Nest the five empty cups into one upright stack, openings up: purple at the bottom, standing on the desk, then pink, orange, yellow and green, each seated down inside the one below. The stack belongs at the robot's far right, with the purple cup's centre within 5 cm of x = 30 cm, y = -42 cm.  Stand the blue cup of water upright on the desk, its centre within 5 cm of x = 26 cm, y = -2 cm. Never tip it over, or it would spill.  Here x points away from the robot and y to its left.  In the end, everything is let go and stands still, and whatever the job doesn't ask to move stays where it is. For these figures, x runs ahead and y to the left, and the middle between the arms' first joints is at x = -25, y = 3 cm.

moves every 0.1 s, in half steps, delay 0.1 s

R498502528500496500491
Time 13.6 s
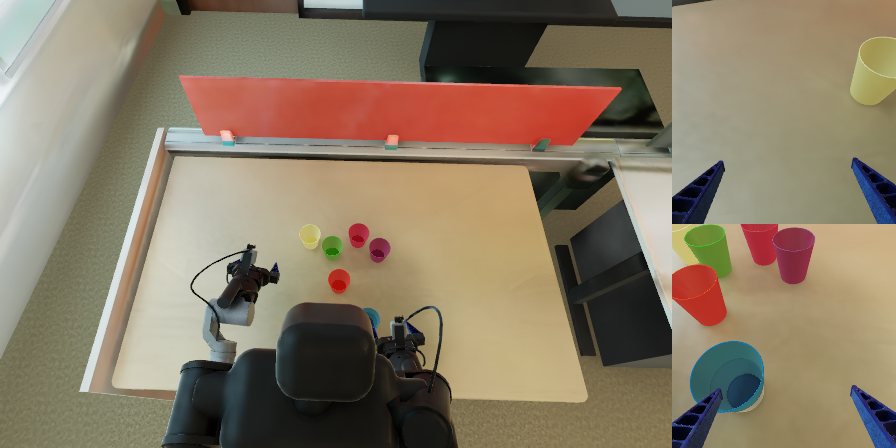C564 R543813317490558581599501512104e558749200 L437815370515558580598501480103e421779250

R498502554500494500491
R499498570503492499495 L527500508500512500484e455492517
R499500572503492499500 L555500514500524500484e436488535
R500502572501492498500 L569502518500530500491
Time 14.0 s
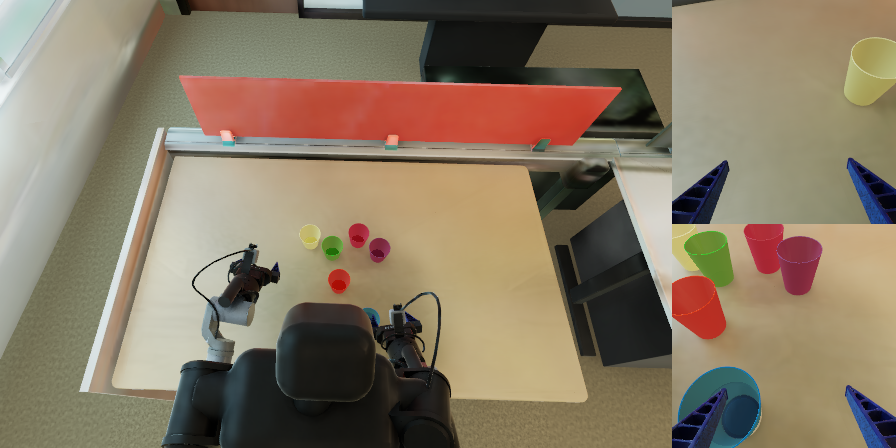C564 R542814327486558580599501516096e563757208 L441815371520558579597501475092e417778252

R500502572501492498500 L571502519501530498500
R500500572503492499500 L568502520500530500500
R499500572500492500500 L568502520500530500500
R500502572500492500500 L570500520500532500500e475484561
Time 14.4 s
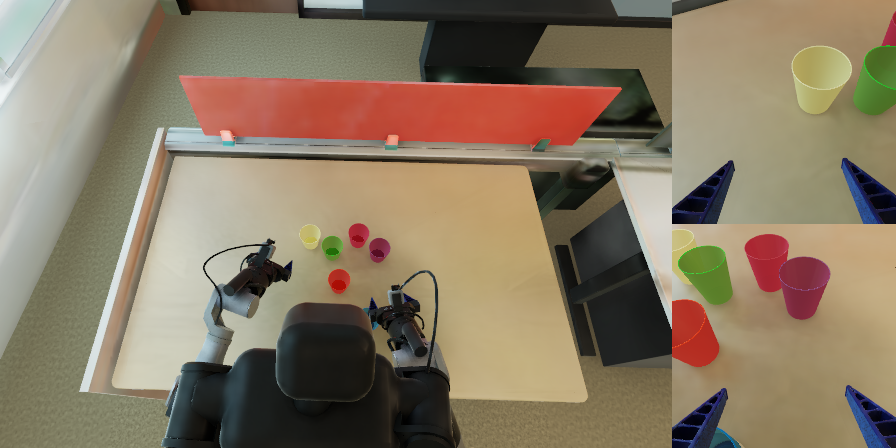C564 R541815342481558579597501522096e569765223 L456815374537558572589500454088e410776262

R500500572503492499500 L568502520500530500500e479482565
R501502571501492498500 L568502520502530501500
R500502572501492498500 L569502518500530500500
R500502572501492498500 L566502519500530500500
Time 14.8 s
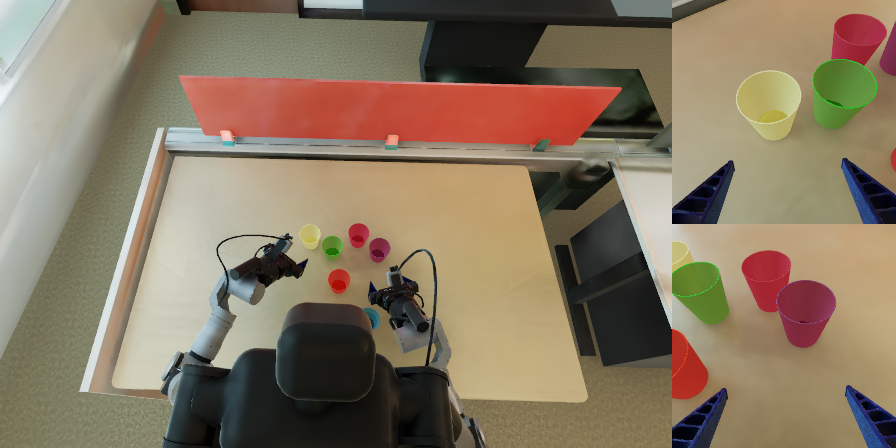C564 R541815356476557578596501528096e574769239 L471815378553557562576500435088e407772275

R499502570501490498500 L565502521500530500500
R499500541501494498500 L535502514499516502500
R499500537501496498500 L529500513500514500500
R497504540500494500500 L540504509500518500500
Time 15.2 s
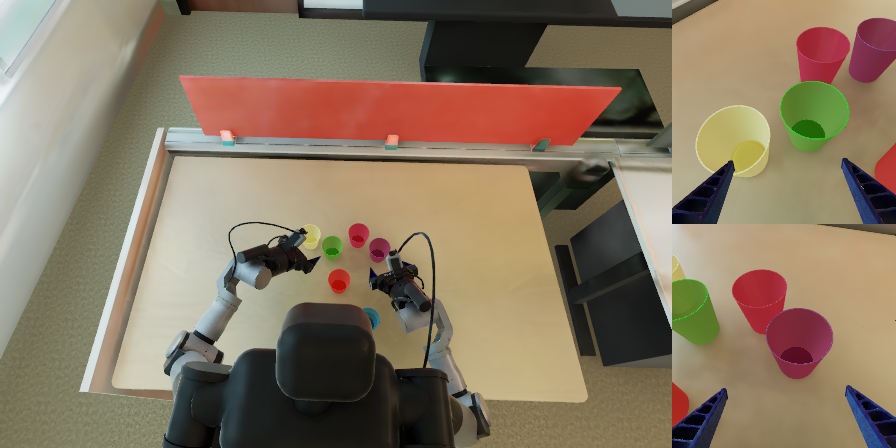C564 R541815368473557577594500533096e578770252 L482815381563557552564499423088e409769286

R497500545 L540502514500516500500
R500502524 L526502505500510500500
R497500521500496500500 L519502506500508500500
R496502523 L523502504500510500500
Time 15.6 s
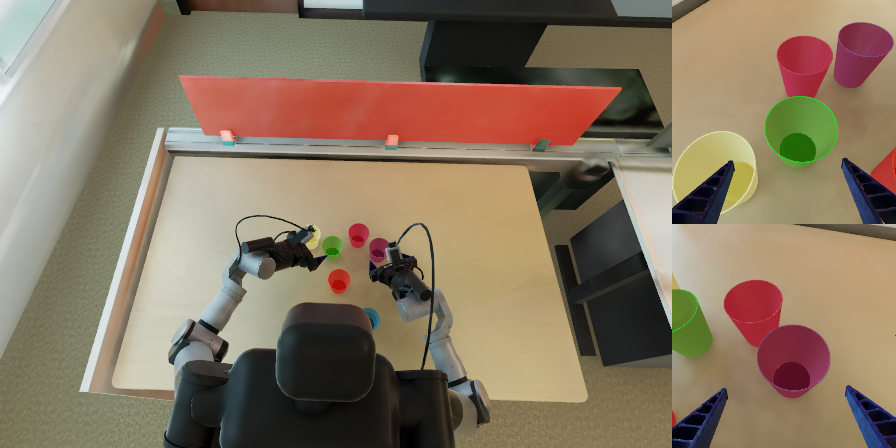C564 R541816374471557577594500535096e578769259 L488816383568557546556500417088e412766293

R500498524 L524500506500510500500
R497500516500498500500 L518500504500508500500
R496500514 L514500502500506500500
R499500513501498498500 L514502502500506500500
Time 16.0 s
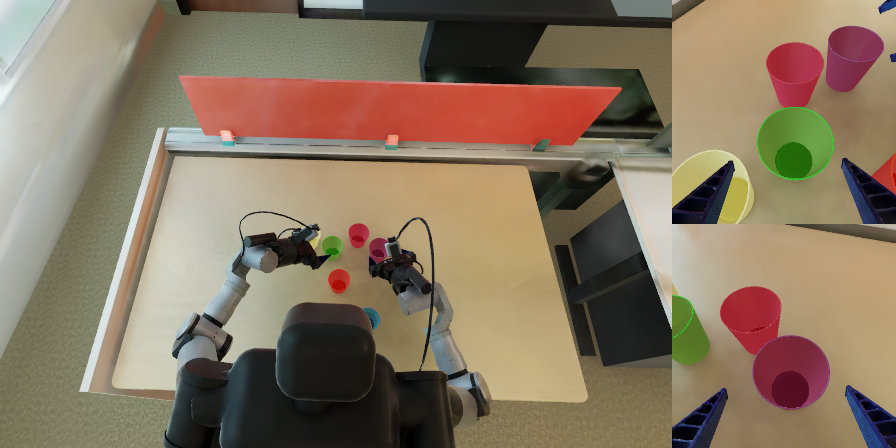C564 R541816378470557576593500536096e579768263 L492815384571557542551500414088e414765296

R499500513 L514500502
R499500513500498500500 L514500502498504499500
R499500513 L514500502498506499500
R499500508 L508500501
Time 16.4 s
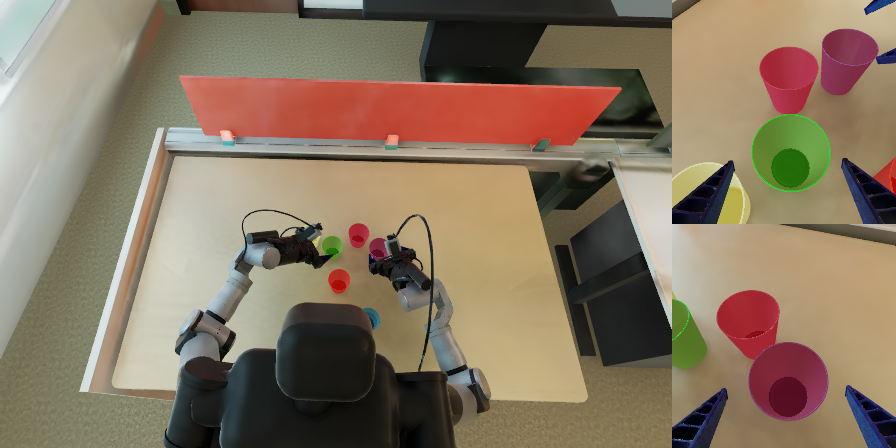C564 R541816381470558576593500537096e579768265 L494816384573557539548499412088e416764298

hold
hold
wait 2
L520506505500502500495
L539512511500502500495
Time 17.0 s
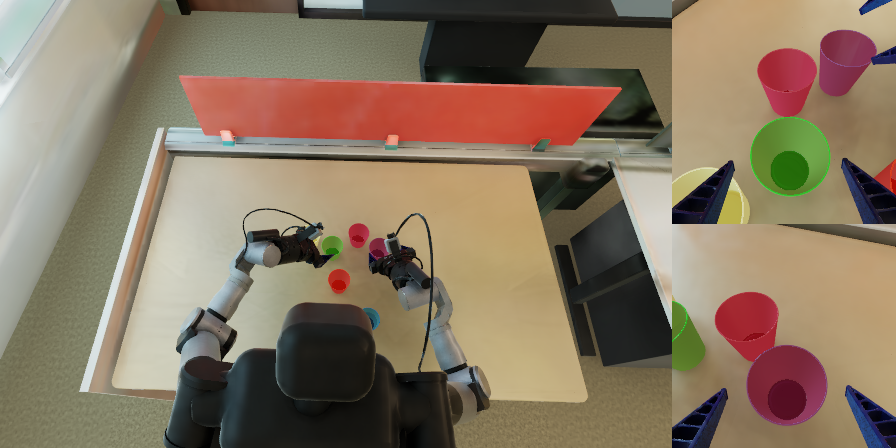C564 R540816381470558576593500537096e579768266 L495816385573557538547499412086e418764300

R493516515502498501500 L535522509
R490532528 L519532506
R490538528 L507534503
R489534526 L505526504e505490513
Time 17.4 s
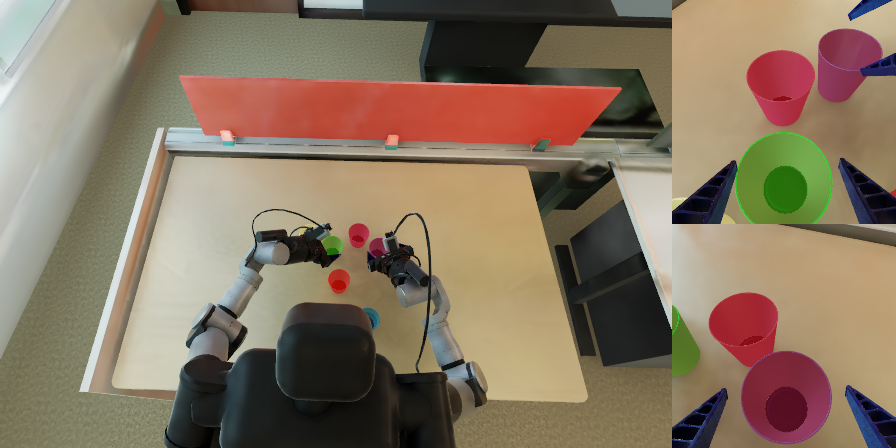C564 R539820385469557576592499538096e577768269 L501821386573557537546499411083e424763302

R493522515498500499474 L499514506499500502486e495486515
R496512505498500499474 L492510507500500504486
R499504502500500500485 L496502505502500501493
R499504497499500502494 L497502501502500501494
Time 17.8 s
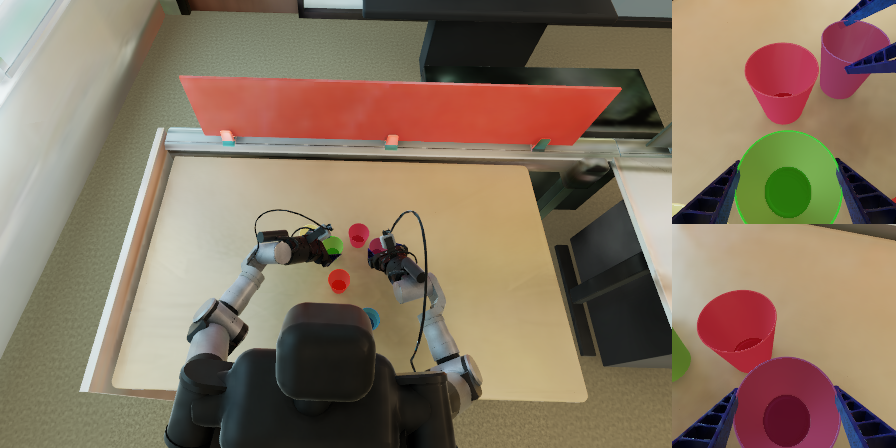C564 R538823388469557576592499538076e575768272 L502823387573557537546499411076e424761304

R503484497499500502494 L495482502500500500494
R508462497500500500494 L492462503500500500494
R517450501500500500504 L483452508502500501504
R525454503 L479456508
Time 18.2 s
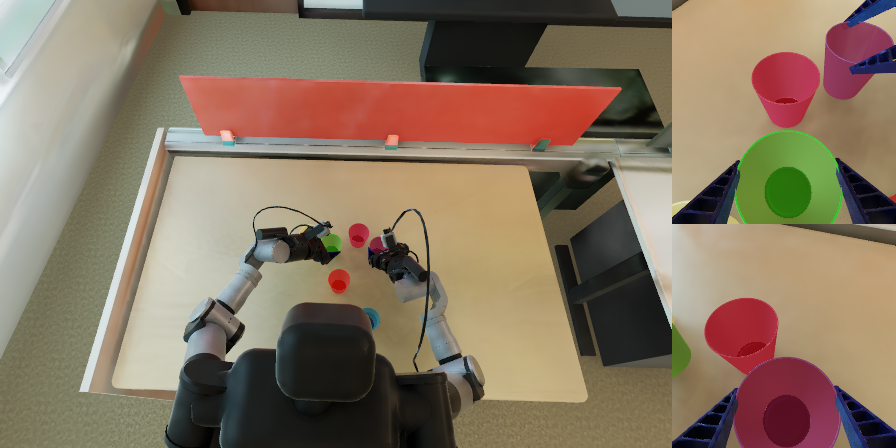C564 R538819387468557576592500539076e576768272 L501818388573557537546499411076e422760304

R518472504 L486476507
R507488503 L496490505e489492506
L499496502e493492506
hold
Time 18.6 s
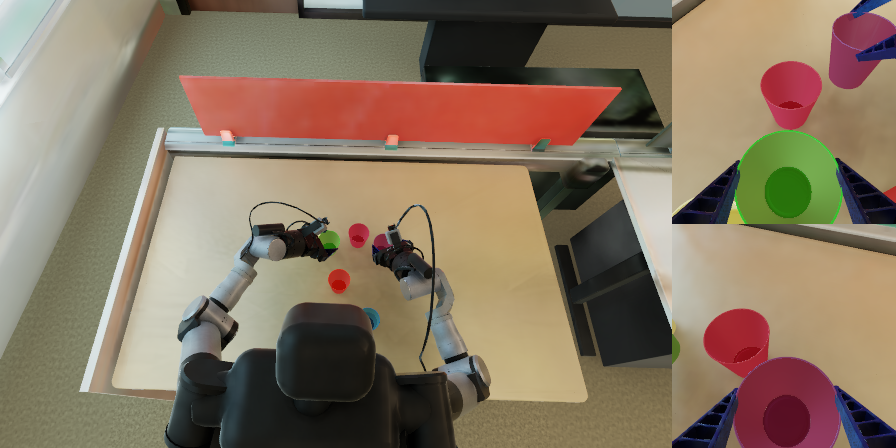C564 R541815388468557576592500539076e579766272 L499814388573557537546499411076e418759305

hold
L498498504
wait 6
R526500501500508500500
R553502504500514500500
R566502505501516498500
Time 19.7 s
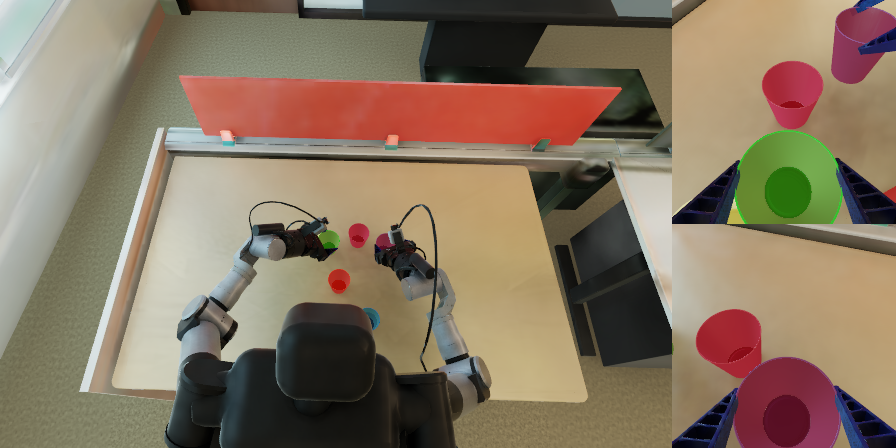C564 R545814388471557577593500536076e580766272 L498814389573557537546500411076e418758305

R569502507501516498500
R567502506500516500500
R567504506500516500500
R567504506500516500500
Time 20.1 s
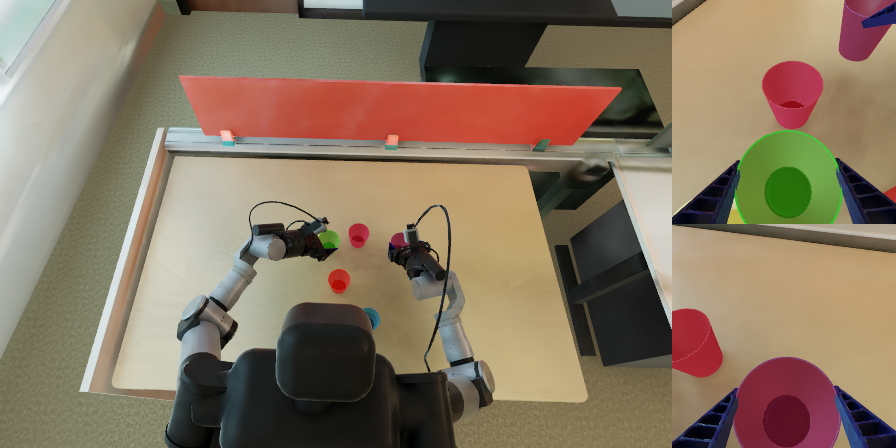C564 R558814389480557580597500525076e581765270 L498814389573557537546500411076e418758305

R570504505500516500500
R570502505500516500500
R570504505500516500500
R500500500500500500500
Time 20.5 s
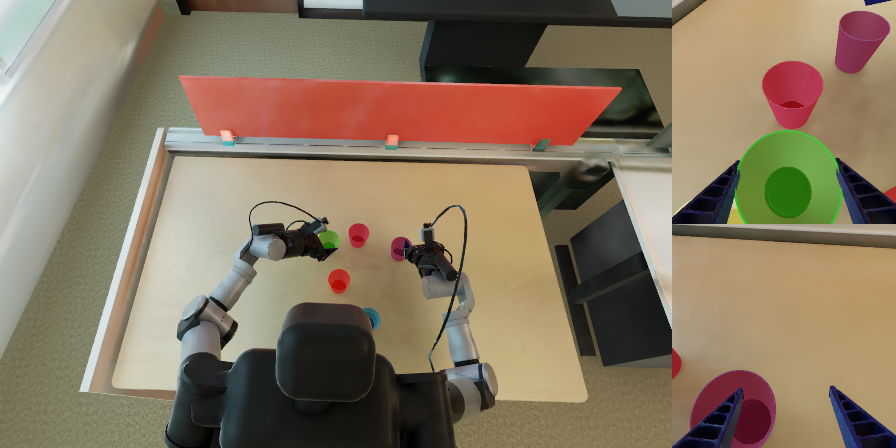C564 R572815390489557581599500514070e583765269 L498814389573557537546500411076e418758305

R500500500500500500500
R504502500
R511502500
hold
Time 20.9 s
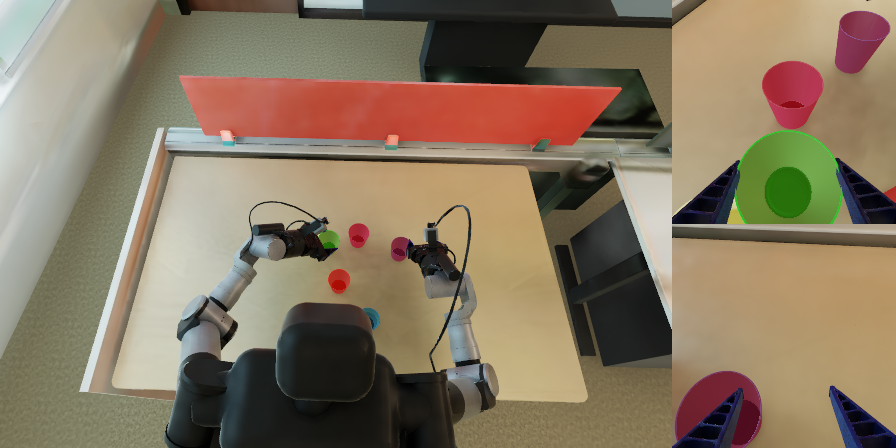C564 R574815390490557581599500512070e583764269 L498814389573557537546500411076e418759305

hold
L500480500500486500500
L499460502500472500500
R484502493500496500525 L506454492503470499500
R466504483500492500525 L505456489503466499500
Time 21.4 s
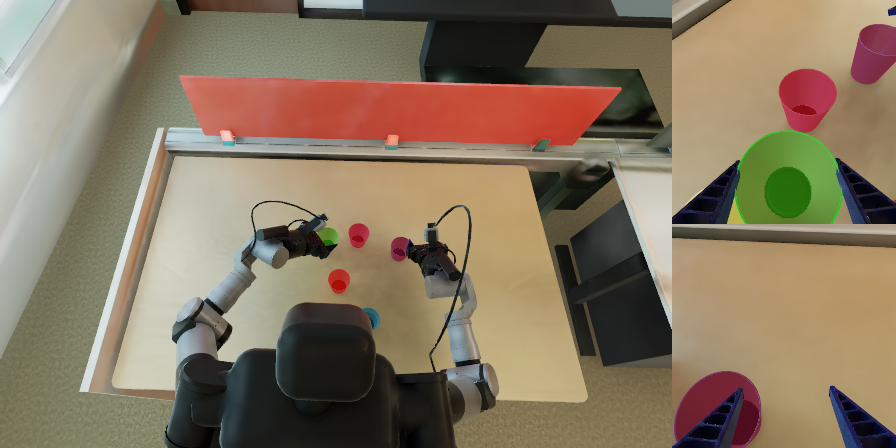C564 R574815390490557581599500512075e583764269 L497809390566558548559500419076e415760303

R455506478500490500514 L501462487501468498500
R459506479500490500500 L503464488501474498500
R464504484500492500500 L499472488499478497500
R477502492 L501484492499488497500
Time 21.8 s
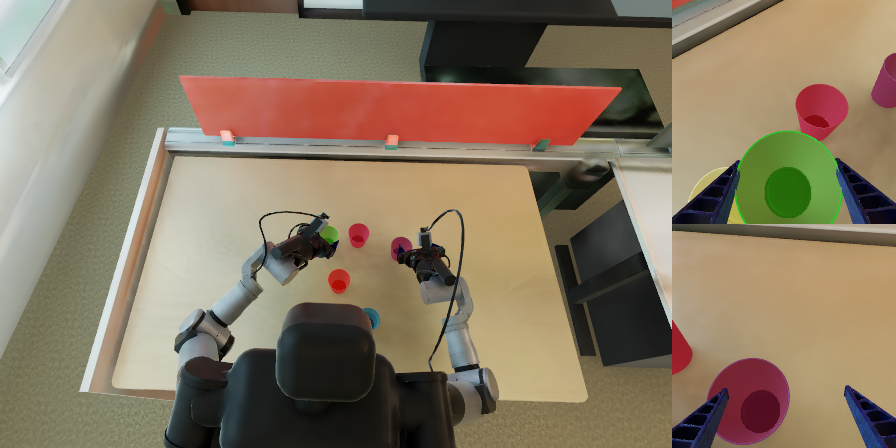C564 R567815387485557581598500518094e583765266 L496802389554557562575501434076e416765297

R479502493498496499500 L498490490500492500500
R480504491498494499500 L493492490500490500500
R478504490 L496492489499490497500
R484504491 L497494492499492497500
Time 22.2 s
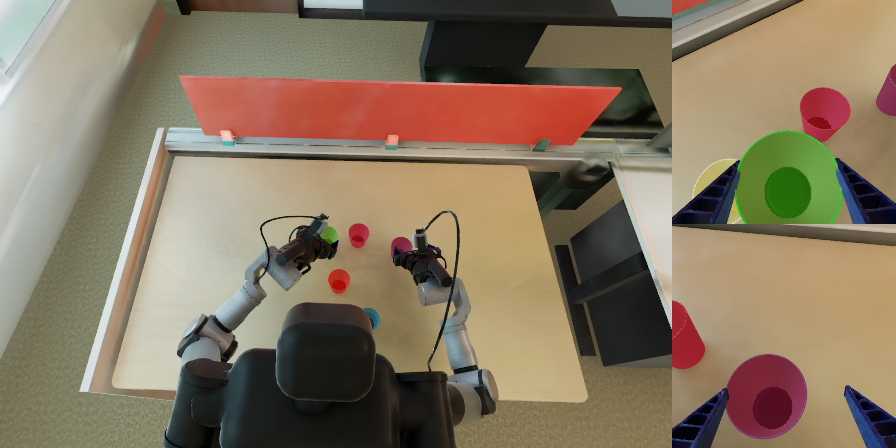C564 R564815385483557580598500521094e582766265 L495800387549557566580501440076e417767295

R484502493500496500500 L497492492500494500500
R484504493 L495494491500494500500
R485502493 L498494490499494497500
R487502494500496500500 L497496492499494497500
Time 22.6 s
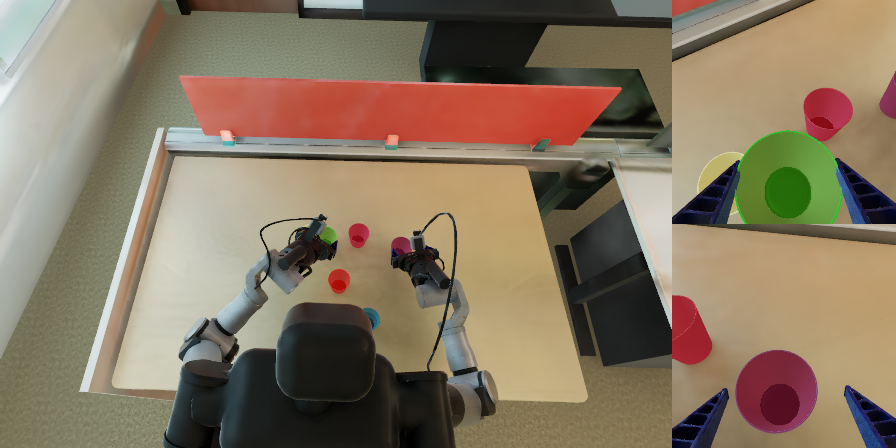C564 R562816384482557580598500522094e582766264 L494798386546557568583500444076e418768293

R489502495 L500496496
R495502498 Le494496504
R496502498 Le493496506
R496502498
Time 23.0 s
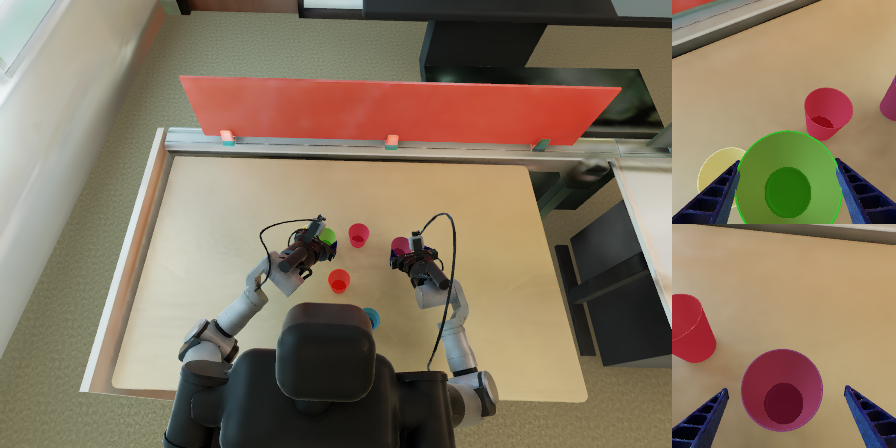C564 R561816384481557580597500523094e582766264 L493798385545557569584499446076e418769292

R496502498
R496502498
hold
hold
